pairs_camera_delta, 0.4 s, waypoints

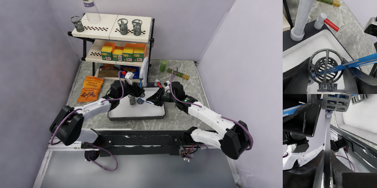R 46 35 750, -84 -8 54, 35 67 66, 13. L -7 -37 814, 74 -42 52, 65 27 -70, 57. Camera 864, 2 -51 -86

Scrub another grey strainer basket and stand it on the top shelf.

R: position x=-10 y=+7 z=+11 rotation rx=-3.2 ry=-1.3 rz=-2.8 grip=-13 | L: position x=+0 y=+0 z=+0 rotation rx=-0.4 ry=+0.0 rz=-0.1 grip=-41
